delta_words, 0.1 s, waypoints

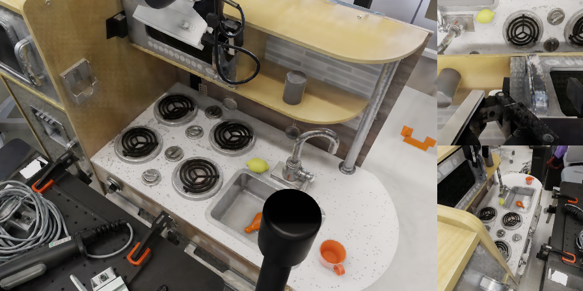R -6 460 621, 17 96 22, -81 0 59, 67. Camera 812, 0 77 63, 100 0 0

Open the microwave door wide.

R tipaway 0 close 39
